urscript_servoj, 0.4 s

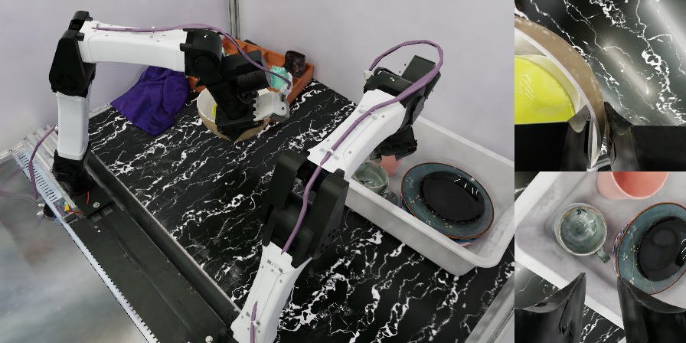R joints 7 118 119 -60 -11 -43, 487 -236 202, 48 25 -84, 74 -63 23, 33. L joints -43 110 103 -65 -11 4, 317 57 167, 36 -7 -93, -67 -71 -21, 9. Camera -109 -472 823, 45 48 -76, 73 -68 0
servoj([0.1272, 2.0636, 2.0810, -1.0474, -0.1960, -0.7478]) # right
rq_move(155) # right
servoj([-0.7479, 1.9196, 1.7952, -1.1289, -0.1932, 0.0734]) # left
rq_move(229) # left

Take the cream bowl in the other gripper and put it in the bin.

servoj([0.1478, 2.0451, 2.1068, -1.1418, -0.2475, -0.7103]) # right
servoj([-0.8361, 1.8223, 1.9301, -1.2127, -0.2001, 0.2222]) # left
rq_move(255) # left
